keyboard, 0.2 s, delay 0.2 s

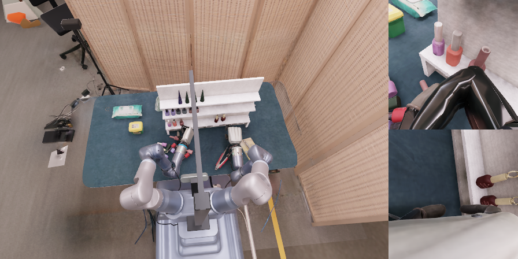R 199 1180 589, -52 69 50, 3 -56 82, 22, tips -11 94 114, -30 115 140, -36 77 107, -45 70 82, -59 66 70. L -92 1187 610, -49 59 64, 74 -11 67, 35, tips 0 89 119, 17 121 146, 21 79 91, 37 76 80, 50 77 62. Camera 1289, 0 89 46, 100 0 0

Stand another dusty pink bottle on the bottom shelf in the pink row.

R> z6 L> a11 f2 s9 k1 q10 l7 z7
